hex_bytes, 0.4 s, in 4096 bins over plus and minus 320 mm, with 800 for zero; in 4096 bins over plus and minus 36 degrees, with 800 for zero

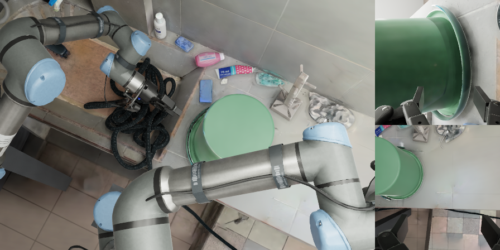R 396 940 87, 5 97 25, 90 6 -42, 87. L -14 1430 433, 77 45 -45, -39 89 23, 62. Camera 1535, 2 97 26, 100 -2 0

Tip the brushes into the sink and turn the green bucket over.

80080080080080080001B7FF74D6EA800800800001
